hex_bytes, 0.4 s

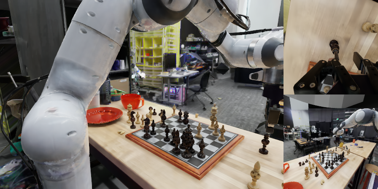R 459 284 588, 0 100 -5, -51 -4 -86, 34. Camera 395, 0 25 97, 100 1 0

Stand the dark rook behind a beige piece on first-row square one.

8147F48817FB7FF80E965
